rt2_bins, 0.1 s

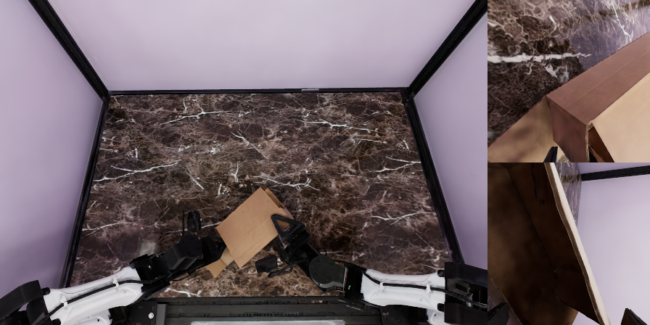R 210 -22 133, 75 62 -24, 26 6 96, 86. L 180 124 61, 42 -63 -66, 16 -66 73, 15. Camera 40 58 908, 42 0 -91, -1 -100 -1

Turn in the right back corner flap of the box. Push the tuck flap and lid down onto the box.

0 128 128 128 128 128 128 15 128 128 128 128 128 128 214
